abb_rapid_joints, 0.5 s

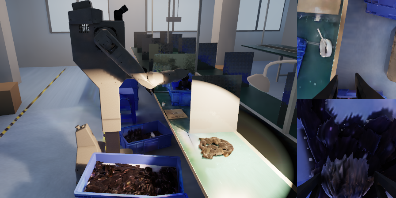R joints -44 -4 52 57 1 -48 42, 693 154 105, 21 45 -87, 91 -42 0, 73. L joints -18 18 -16 -125 -57 29 72, 369 84 113, 33 -39 -86, -94 -18 -29, 24. Torso joints -204. Base. Camera 82 -1785 751, 13 93 -34, 99 -13 0
T_ROB_R: MoveAbsJ [-43.6,-3.8,51.6,57.1,1.1,-48.1,41.7], vmax, fine, tool0;
T_ROB_R: g_MoveTo 73.5;
T_ROB_L: MoveAbsJ [-18.5,17.6,-16.0,-125.0,-57.1,28.5,71.7], vmax, fine, tool0;
T_ROB_L: g_MoveTo 23.7;
Set_torso [-203.6];
Set_base [0.0,0.0,0.0];

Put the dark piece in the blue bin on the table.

T_ROB_R: MoveAbsJ [-43.6,-3.4,51.7,55.8,1.1,-46.9,41.3], vmax, fine, tool0;
T_ROB_R: g_MoveTo 69.5;
T_ROB_L: g_MoveTo 25.1;
